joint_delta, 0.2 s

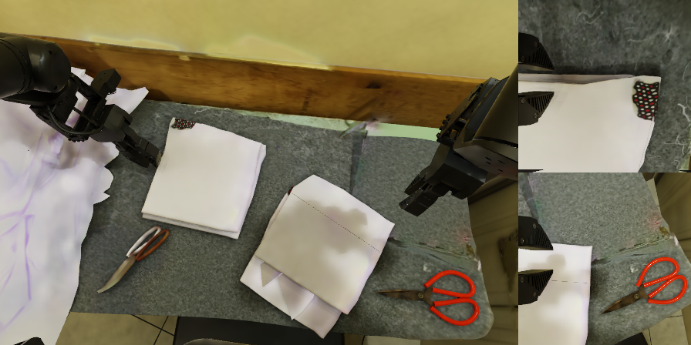R joints 35 -139 -41 -115 89 -68 -28, 366 -245 200, -4 2 -100, -90 42 4, 24. L joints 55 147 11 -74 140 53 -25, 446 310 54, -11 -35 -93, -5 -93 36, 27. Camera 157 12 758, 38 4 -92, 11 -99 0

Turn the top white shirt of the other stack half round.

R500500500500500500500502 L503501502499504496504499
